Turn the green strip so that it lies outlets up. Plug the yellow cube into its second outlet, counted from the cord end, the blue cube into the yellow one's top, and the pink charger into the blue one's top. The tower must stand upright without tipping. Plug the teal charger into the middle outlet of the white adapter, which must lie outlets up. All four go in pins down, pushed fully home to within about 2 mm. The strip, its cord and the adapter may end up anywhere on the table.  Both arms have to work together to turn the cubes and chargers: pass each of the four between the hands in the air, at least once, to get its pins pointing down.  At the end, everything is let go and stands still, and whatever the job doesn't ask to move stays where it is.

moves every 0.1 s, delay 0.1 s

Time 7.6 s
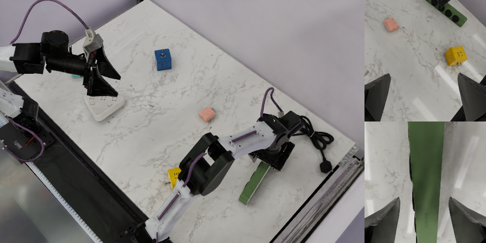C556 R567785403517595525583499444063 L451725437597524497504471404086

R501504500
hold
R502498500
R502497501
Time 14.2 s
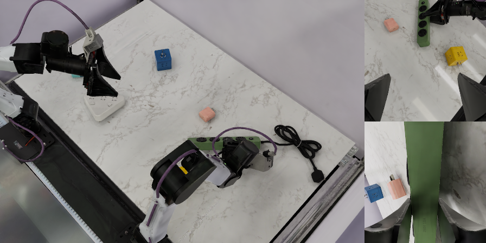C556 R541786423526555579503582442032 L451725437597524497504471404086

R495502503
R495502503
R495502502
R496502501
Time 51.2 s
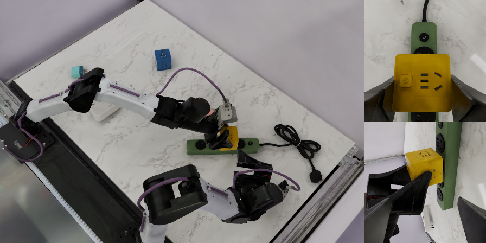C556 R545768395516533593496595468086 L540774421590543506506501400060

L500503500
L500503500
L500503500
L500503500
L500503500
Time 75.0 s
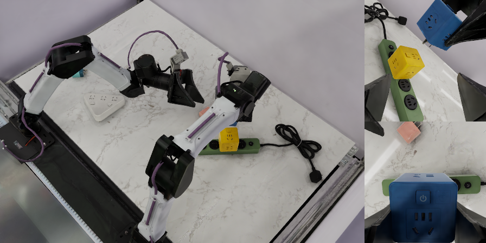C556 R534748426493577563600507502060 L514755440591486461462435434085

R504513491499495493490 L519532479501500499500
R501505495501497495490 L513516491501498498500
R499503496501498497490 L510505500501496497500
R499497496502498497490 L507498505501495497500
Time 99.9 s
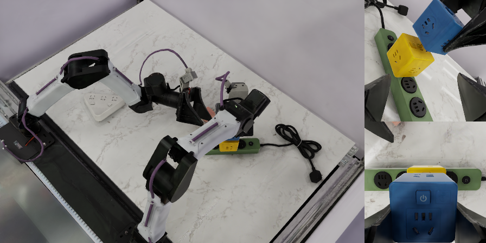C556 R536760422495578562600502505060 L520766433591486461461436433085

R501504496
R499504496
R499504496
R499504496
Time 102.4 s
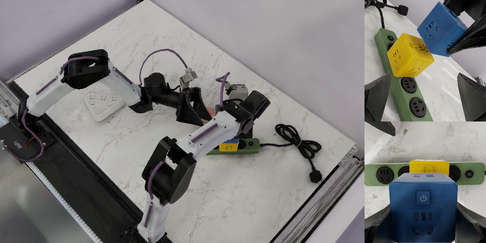C556 R536760419495580560600504504060 L520766433591486461461436433085

R504483512505500497490
R504484512505500498490
R503485512504500498490
R503486512504500498490
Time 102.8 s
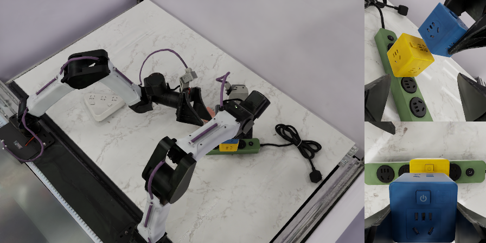C556 R535760419495580559600504503060 L520766433591486461461436433085

R503486513504500498490
R504486513504500498490
R504487513504500497490
R504487513505500497490
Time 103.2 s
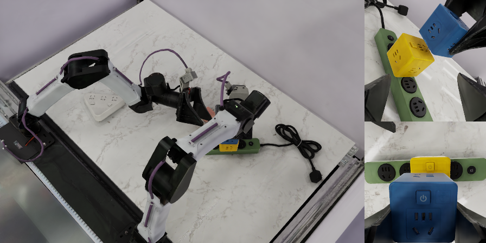C556 R535760418494581558600506502060 L520766433591486461461436433085

R505487513505500497490
R505487513505500497490
R504488512505499497490
R501492509504499498490
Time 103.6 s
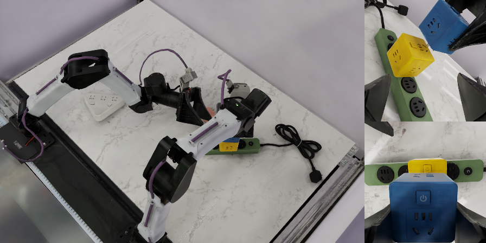C556 R536759419496580559600505501060 L520766433591486461461436433085

R499496507503499499490
R499497505
R500498504
R500498502
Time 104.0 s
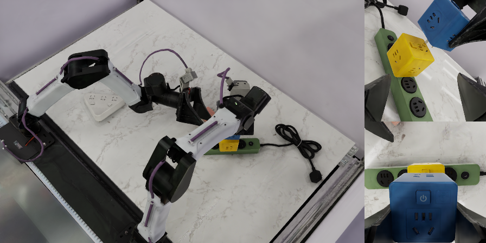C556 R537758421497579561600503501060 L520766433591486461461436433085

hold
hold
hold
hold
hold
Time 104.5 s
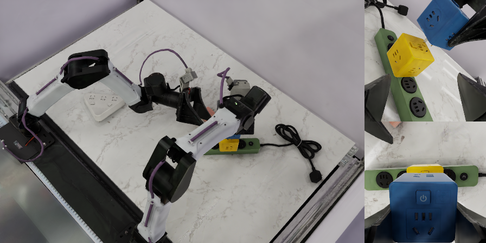C556 R537757421497579562600503502060 L520766433591486461461436433085

R500500500501499499490
R500501499
R501502499
R500504497
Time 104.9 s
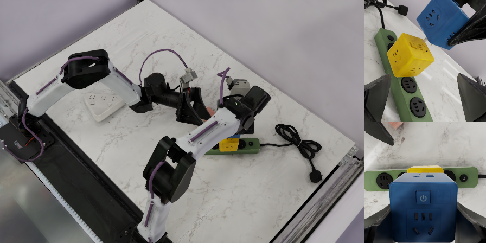C556 R537757422497578562600503502060 L520766433591486461461436433085

R499506496500499499490
R499507495
R500506495
R500504496
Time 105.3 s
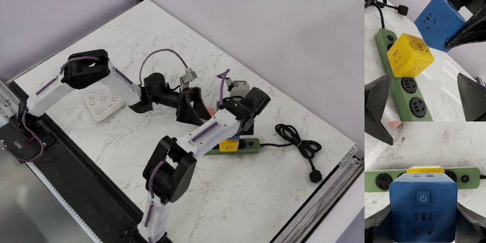C556 R537759422496578562600503502060 L520766433591486461461436433085

R501503496
R501504496
R501504496
R500503496
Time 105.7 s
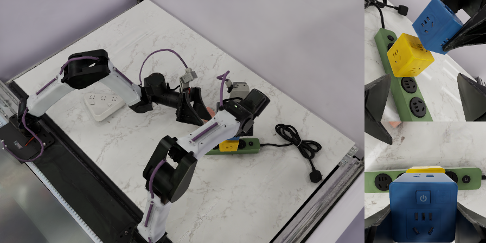C556 R537760422496578562600503502060 L520766433591486461461436433085

R500503495
R500504494
R499504493
R499504493
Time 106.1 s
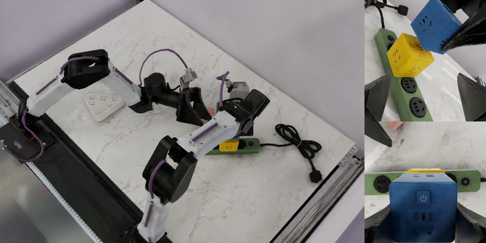C556 R537760422496577564600503502060 L520766433591486461461436433085

R499504492
R499504492
R499504492
R499504492
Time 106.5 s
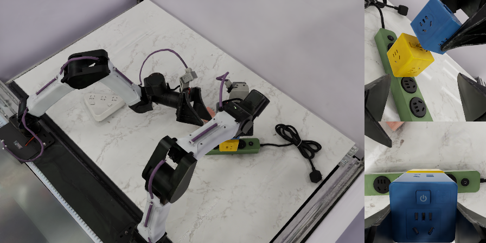C556 R537760422497577564600502503060 L520766433591486461461436433085

R499504493
R499504494
R499504495
R499504496498501502490
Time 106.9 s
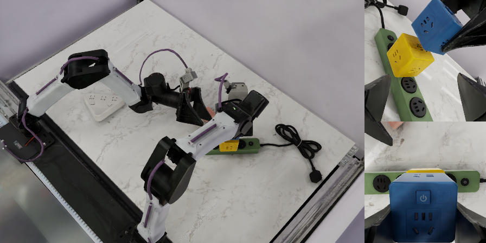C556 R536760422497577564600501504060 L520766433591486461461436433085

R499503496498501502490
R499503496498501502490
R499503496498501502490
R499503496
R499503497
R500503497
R500502498
R500502498
R499502498
R500502498
R500502498
R500502498
R500502499
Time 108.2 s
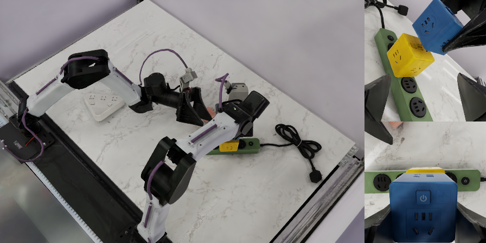C556 R536760421496577564600502504060 L520766433591486461461436433085

R500502499
R500502500
R500502500
R500502500
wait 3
R499499500
R498497498499500501490
R499493497
R499488497
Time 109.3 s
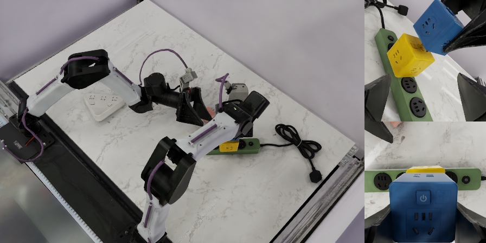C556 R536761421496577563600502503060 L520766433591486461461436433085

R501486499501500500490
R505482505505500497490
R505482508506499497490
R505482510507499496490
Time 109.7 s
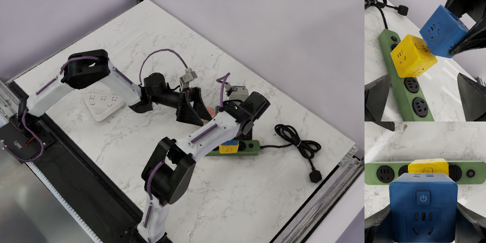C556 R535761417495581559600505502060 L520766433591486461461436433085

R505483510507498496490
R505483511507498496490
R504484511507497497490
R504485511507496497490
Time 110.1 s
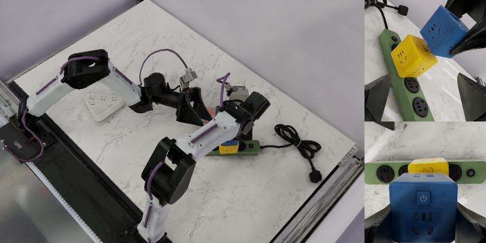C556 R535761417495581558600505502060 L520766433591486461461436433085

R504487511507496497490
R504489511508496497490
R505488513508496496490
R505489513508496496490
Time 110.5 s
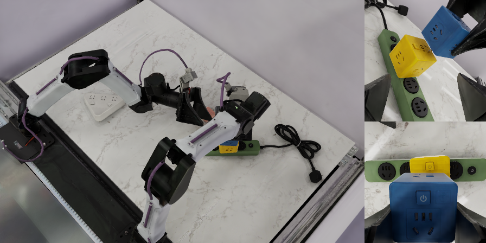C556 R535760417494581558600506502060 L520766433591486461461436433085

R505489513508496496490
R505489513508496496490
R505489513508496496490
R505489512507497497490
R505491510506498497490
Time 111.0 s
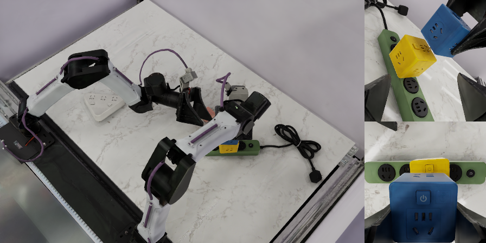C556 R535760418494580560600505504060 L520766433591486461461436433085

R504492507504499498490
R503494504
R502496502
hold
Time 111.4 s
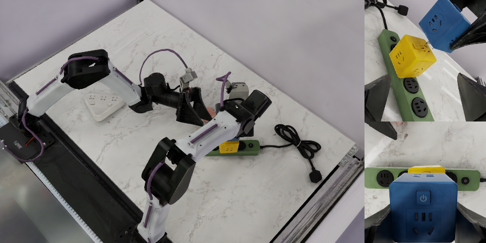C556 R536758420494577563600503506060 L520766433591486461461436433085

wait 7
R499501499
hold
R499502498
R498502498498500500490
R497502498498499500490
R496502498497498500490
R497503499497498499490
R498503500498498499490
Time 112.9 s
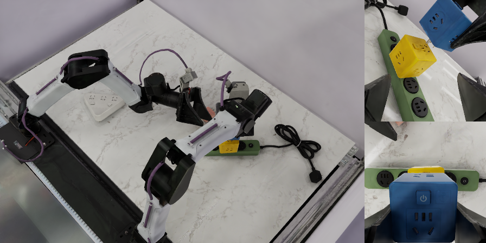C556 R536757420494577563600503506060 L520766433591486461461436433085

R498506500498498499490
R498508500
R498509500
R498511500
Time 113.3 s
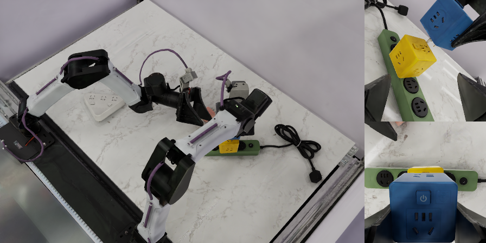C556 R536757420494577563600502507060 L520766433591486461461436433085

R498513499
R498514499
R498515499
R498516499
R498515499
R498515499
R498514499
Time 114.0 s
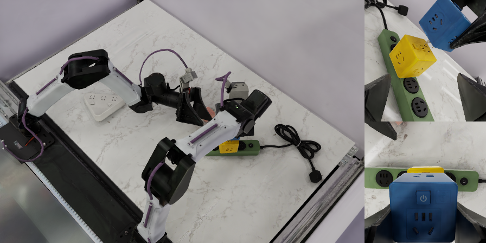C556 R536758420494577563600502507060 L520766433591486461461436433085

R498513499
R498512499
R498512499
R498510499
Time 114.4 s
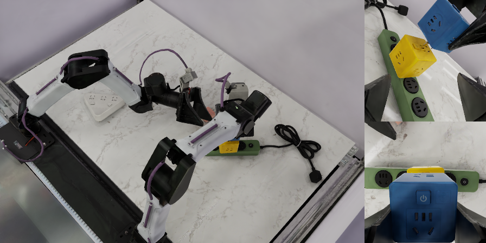C556 R536759420494577563600502507060 L520766433591486461461436433085

R498507500
R499503500
R498503500
R498503499
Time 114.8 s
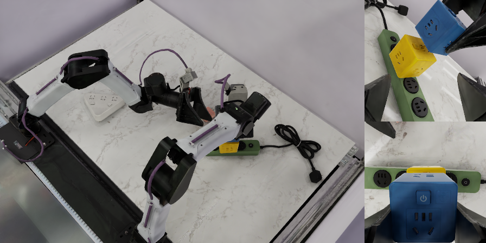C556 R536760420494578563600501508060 L520766433591486461461436433085

R498503498
R498503498
R498503498
R498502497
R498503497
R498502497
R498502497
R499500498
R499497499500500500490
R501492501
R502488503502500499490
R502485504503499498490
R503482505504499498490
R503482504503499498490
R503483504503500498490
